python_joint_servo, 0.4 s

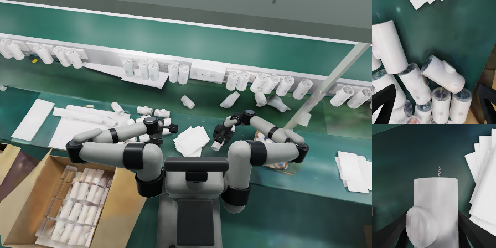R joints -40 64 -58 -106 -9 -34 -78, 290 -158 78, -42 26 -87, 51 86 1, 50. L joints -54 73 -74 -141 -6 58 -57, 304 178 134, 0 -1 -100, -100 0 0, 89. Camera -184 31 1177, 48 0 -88, 0 -100 0
right.servo_j([-0.693, 1.114, -1.019, -1.858, -0.164, -0.593, -1.360])
right.gripper.move(0.050)
left.servo_j([-0.949, 1.273, -1.300, -2.466, -0.096, 1.012, -1.001])
left.gripper.move(0.089)

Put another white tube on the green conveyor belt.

right.servo_j([-0.692, 1.117, -1.024, -1.861, -0.159, -0.580, -1.365])
right.gripper.move(0.032)
